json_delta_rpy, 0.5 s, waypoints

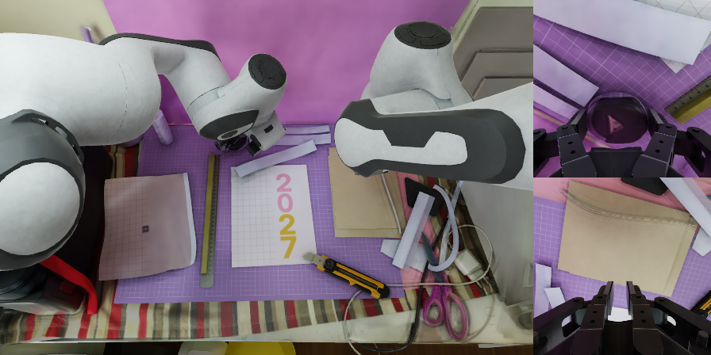R 530 -188 127, 0 0 -100, -96 -26 0, 16. L 660 87 20, 23 25 -94, -71 71 1, 63. Camera 154 2 757, 47 0 -88, 2 -100 1

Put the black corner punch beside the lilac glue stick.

{"right": {"position": {"x": -0.1, "y": -0.1, "z": 0.1}, "rotation": {"roll": -0.1, "pitch": 0.0, "yaw": 0.0}}, "left": {"position": {"x": 3.1, "y": -0.5, "z": 14.5}, "rotation": {"roll": -0.2, "pitch": -0.7, "yaw": 0.0}, "grip": 0.26}}
